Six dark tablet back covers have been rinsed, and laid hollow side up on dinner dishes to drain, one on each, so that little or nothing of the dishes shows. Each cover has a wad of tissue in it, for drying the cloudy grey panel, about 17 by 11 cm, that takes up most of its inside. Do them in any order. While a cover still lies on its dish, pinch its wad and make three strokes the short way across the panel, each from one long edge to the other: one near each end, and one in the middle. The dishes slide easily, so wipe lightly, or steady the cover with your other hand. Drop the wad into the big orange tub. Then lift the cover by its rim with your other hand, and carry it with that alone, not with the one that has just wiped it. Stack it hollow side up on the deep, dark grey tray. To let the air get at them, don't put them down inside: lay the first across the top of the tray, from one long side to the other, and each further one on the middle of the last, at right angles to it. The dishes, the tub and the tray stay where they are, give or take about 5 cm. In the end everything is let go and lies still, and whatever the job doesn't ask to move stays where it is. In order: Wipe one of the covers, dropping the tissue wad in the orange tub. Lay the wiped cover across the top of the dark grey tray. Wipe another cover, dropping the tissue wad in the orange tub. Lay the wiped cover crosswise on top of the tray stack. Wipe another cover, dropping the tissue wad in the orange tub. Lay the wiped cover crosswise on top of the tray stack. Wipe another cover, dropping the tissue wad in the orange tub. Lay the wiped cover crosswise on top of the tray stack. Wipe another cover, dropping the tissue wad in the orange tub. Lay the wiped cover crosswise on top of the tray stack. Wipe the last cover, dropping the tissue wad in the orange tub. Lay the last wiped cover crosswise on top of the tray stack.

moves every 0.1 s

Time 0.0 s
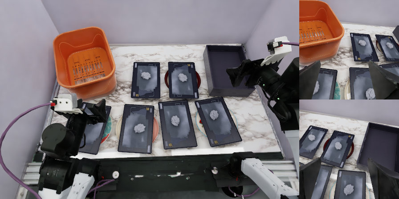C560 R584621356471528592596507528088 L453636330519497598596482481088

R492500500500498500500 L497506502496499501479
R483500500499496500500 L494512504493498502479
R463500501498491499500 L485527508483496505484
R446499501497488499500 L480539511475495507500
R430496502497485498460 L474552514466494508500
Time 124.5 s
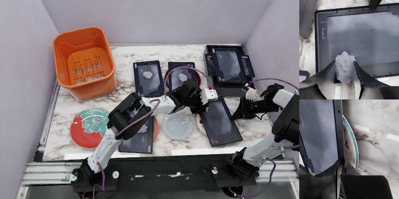C560 R608706345446582521584553511008 L575701352591542499501496400031

L501476495501503497500
L501476495501503497500
L501478496501503496500
L501484497501503497500
L501494497
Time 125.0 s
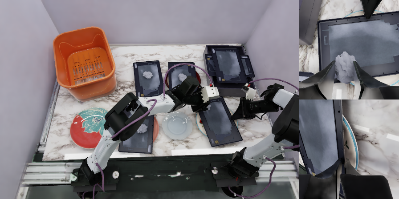C560 R608706345446582521584553511008 L575693351592539498499497400031

L500504499
L500506500
L499507500
L499506501
L499506501
L499506501
L500506500
L500506500
L500506500
L500500500
L500494500
L492479502500497501500
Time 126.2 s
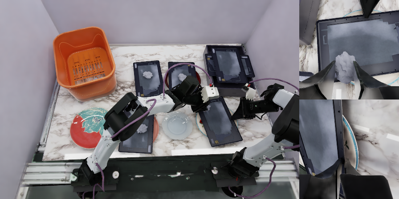C560 R608706345446582521584553511008 L574694350592540497498496400031

L484462505500494500500
L464441513501487498500
L446421520503481496500
L424416526503474496500
L413420529502469497500
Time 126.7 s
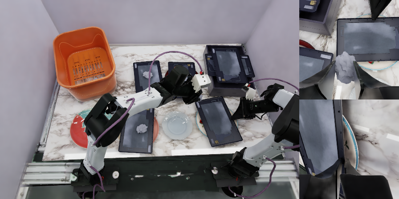C560 R608706345446582521584553511008 L558673356592538512514499401031

L407439529499466498500
L405456527497465500500
L404478526495465500500
L403492526495465500500
L402502526496464500500
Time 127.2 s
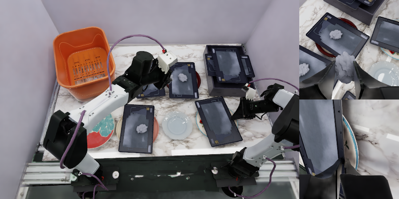C560 R608706345446582521584553511008 L523656369580535548552499415031

L403505526497464499500
L405503527499465499500
L405500527500465498500
L406498527501466498500
L406497526502466498500
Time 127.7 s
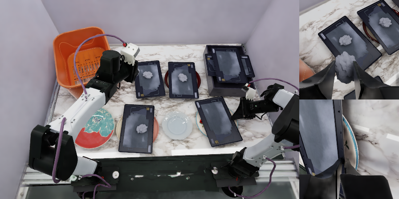C560 R608706345446582521584552511008 L486657381553537577583498444031

L407497525503466498500
L407496525503466498500
L411495525504467498500
L415494525505469498500
L430494524505474498535
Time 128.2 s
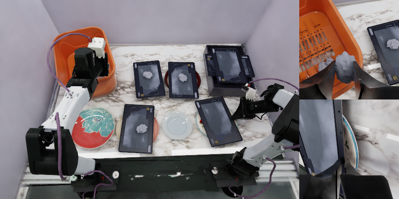C560 R608706345446582521584552511008 L453658390522537590597498477031

L443492523505478498535
L465487518506485499526
L481484514507490499500
L492485510506494499500
L495486509506495499500
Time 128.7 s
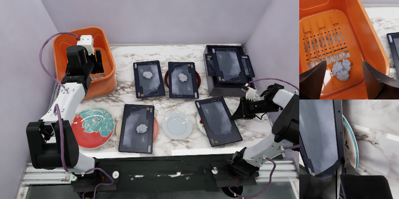C560 R608706345446582521584552511008 L440659394507537593600498494065

L496487508505496499500
L496488508505496499500
L496489508505496499500
L496490507504497500500
L498493504503498500500
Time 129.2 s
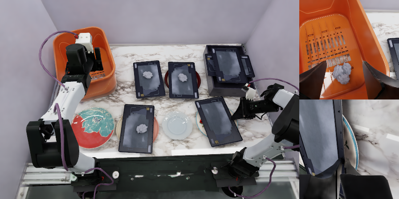C560 R608706345446582521584552512008 L439657396504534594600498496065

L499496502
hold
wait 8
R500495500
R500491500
R500479499
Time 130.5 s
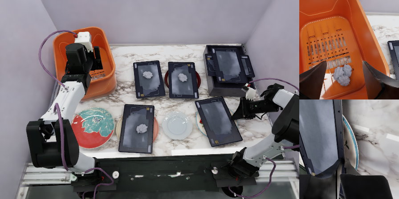C560 R608706345446582521584552512008 L438656396503533594600498497065

R500468499
R499458499
R498454500
R496460500499501502495
R492465497498501505495
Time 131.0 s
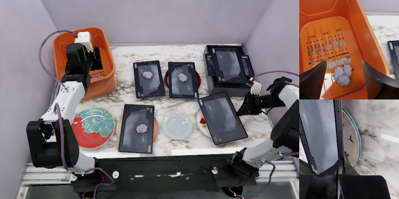C560 R611695346451584522587547514006 L438656396503533594600498497065

R490475495497502507495
R490481495497502507495
R491484497498502506495
R492485499499502506495
R493485501500502506495
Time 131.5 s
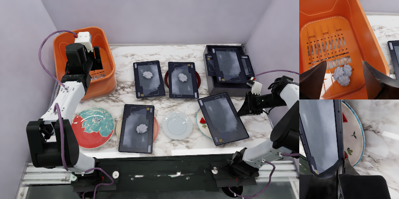C560 R610693344450584520587548512006 L438656396503533594600498497065

R493485501501502506495
R492486502501501505495
R492490501501501505495
R493493501501501505495
R494496502501501505495
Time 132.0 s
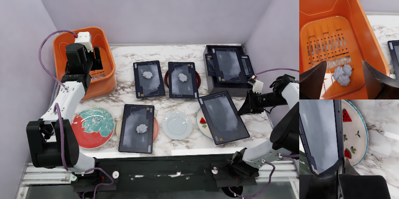C560 R609690344448583520586550512006 L438656396503533594600498497065

R496498502500501503495
R498499502
hold
hold
hold
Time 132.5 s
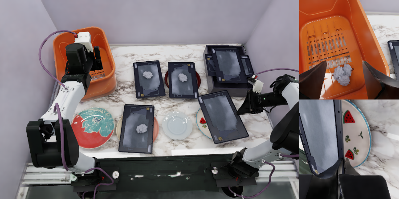C560 R608689344446582521584552512006 L438656396503533594600498497065

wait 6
R501496500
R501490500
R500475500
R499463497
R498452499499504501495
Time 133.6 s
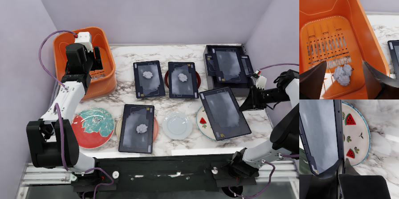C560 R610682347448582523585551512006 L438656396503533594600498497065

R497446500498509502495
R496447509497519503495
R496450517497528504495
R498464529497539505495
R500475538498546506495
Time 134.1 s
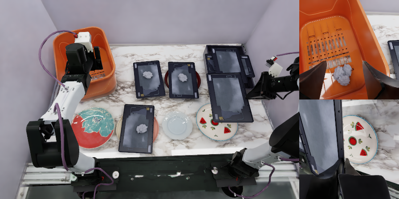C560 R610666351452581533584553493006 L438656396503533594600498497065

R504487547499551504495
R511494556501555501495
R515500560502558500495
R519502562504560499495
R522499565506562497495
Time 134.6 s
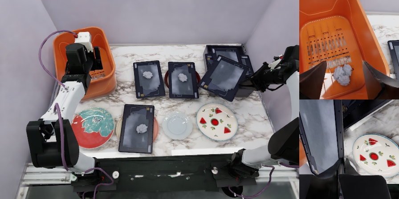C560 R607664365473582550559555441006 L438656396503533594600498497065

R525495567508563495495
R527492568510563494495
R530492570511563493495
R533490567512559491495
R534484564515554489495
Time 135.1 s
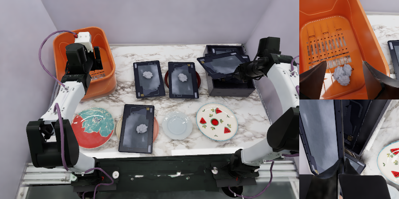C560 R605669380506587550515548414006 L438656396503533594600498497065

R532487552517542489495
R531493540516532489495
R528497529515522489495
R526498525514516489495
R522496523514511488495
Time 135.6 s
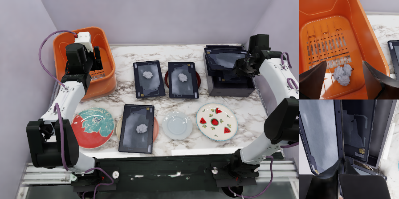C560 R607672386520585549493551414006 L438656396503533594600498497065

R520494521512509488495
R520490520512508488495
R519488521512507488495
R520488520512507488495
R520488520511507488495
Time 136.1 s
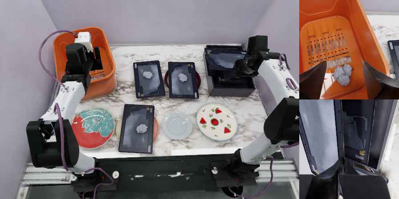C560 R608673387522584549492552415006 L438656396503533594600498497065

R519489519511507489495
R517488517510506490495
R515488516509505492495
R513489513508504493495
R510490511507503495495
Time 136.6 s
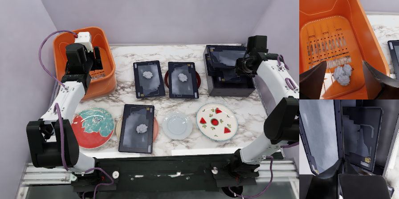C560 R611671390530579553493557418006 L438656396503533594600498497065

R507493508505502497495
R503496504502501498495
R501498501
hold
hold
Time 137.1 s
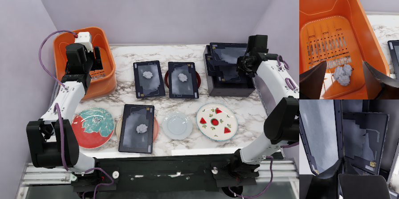C560 R612670392533577555493560420006 L438656396503533594600498497065

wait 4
R499504499
R499508499
R499517499
R499527500
R499535500
R499536502501500500495
R499531504
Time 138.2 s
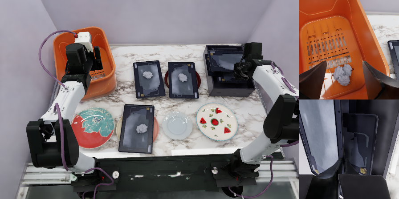C560 R612681390533579553493557418006 L438656396503533594600498497065

R500525506504500500495
R500515507505500500495
R501509507505500500495
R500504506504500500495
R500504504
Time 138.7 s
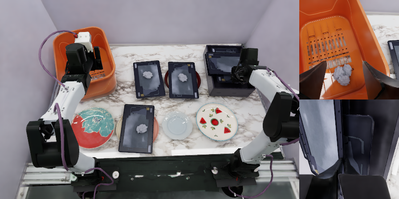C560 R612686391533577555493560420006 L438656396503533594600498497065

R500504502
R500505501
R500505500500500501514
R500505500500500501508
R500505499499500501507
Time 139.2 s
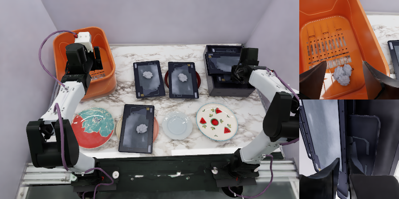C560 R612685393533575557493562422016 L438656396503533594600498497065

R500508496
R500508495
R500507496
R499507496
R499506496
